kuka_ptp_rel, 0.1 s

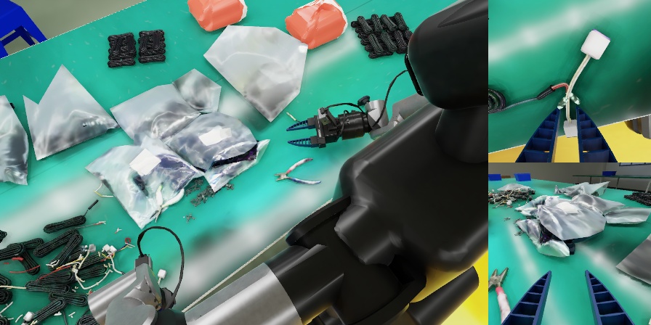R joints -35 -46 81 -57 146 47 107, 403 -119 52, 55 80 -23, 82 -57 0, 46. L joints -12 89 -55 -87 -91 -38 -73, 200 522 15, 0 1 -100, -31 -95 -1, 21. Camera -10 383 963, 40 -29 -87, -59 -81 0

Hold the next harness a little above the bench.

R: PTP_REL {A1 -0.14, A2 0.70, A3 0.09, A4 0.89, A5 0.21, A6 0.62, A7 0.35}
R: GRIP(46.3)
